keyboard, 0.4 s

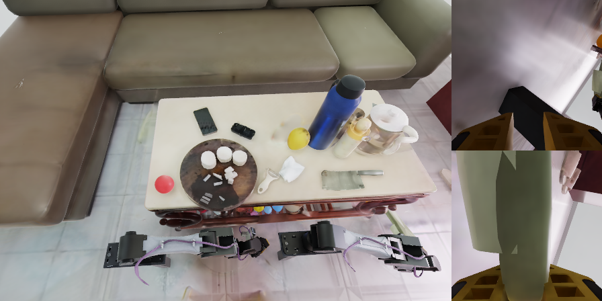R 913 1129 132, 78 50 36, 40 -86 32, 16. L 205 1219 167, 78 61 16, 49 -74 46, 19. Camera 1290, 0 85 53, 100 0 0

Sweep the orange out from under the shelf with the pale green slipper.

R> a5 f4 w15 k2 e1 j3 x16 L> x1
